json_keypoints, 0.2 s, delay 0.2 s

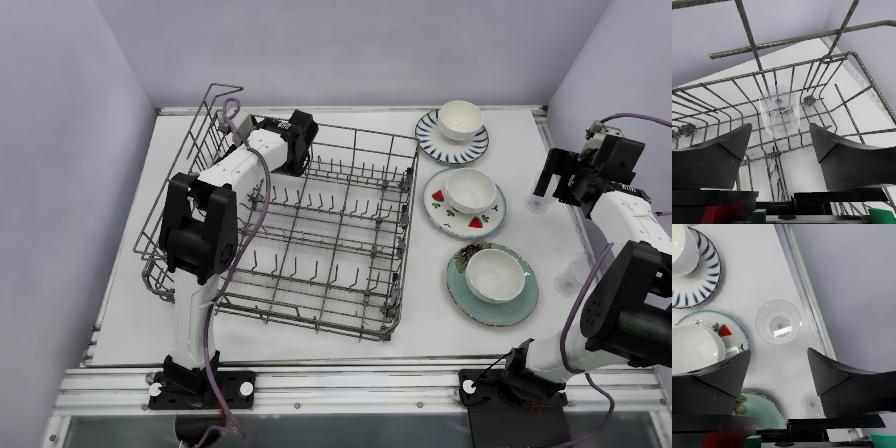R 392 -459 132, 72 -23 -66, -31 -95 0, 88. L 457 270 142, 40 84 -36, 91 -42 3, 88. Camera -111 44 856, 50 0 -87, -1 -100 0
{"right": {"points": [305.4, -431.4, 211.2, 408.3, -408.1, 132.6, 374.7, -510.8, 132.4]}, "left": {"points": [408.9, 168.4, 185.0, 505.8, 247.0, 143.4, 408.0, 292.2, 140.6]}}

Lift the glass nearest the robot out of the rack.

{"right": {"points": [305.4, -431.4, 211.2, 408.4, -408.0, 132.6, 374.7, -510.9, 132.4]}, "left": {"points": [422.9, 205.5, 161.7, 520.0, 283.9, 119.8, 421.7, 329.3, 116.9]}}
